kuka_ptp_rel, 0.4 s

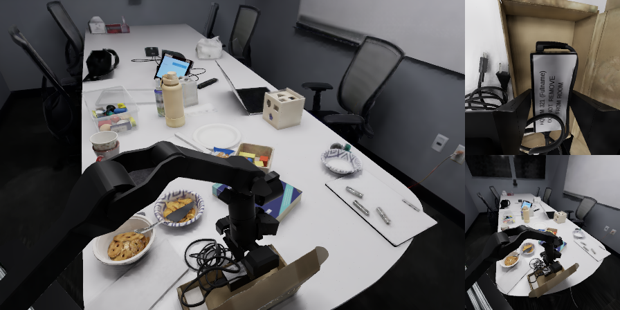R joints -17 145 110 -60 17 10, 413 -182 73, -17 -25 -95, -43 -85 30, 42. Camera 106 -337 637, 68 45 -58, 57 -82 3

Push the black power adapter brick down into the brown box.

PTP_REL {A1 -0.96, A2 1.62, A3 -1.85, A4 3.76, A5 0.08, A6 -0.97}
GRIP(0.0)
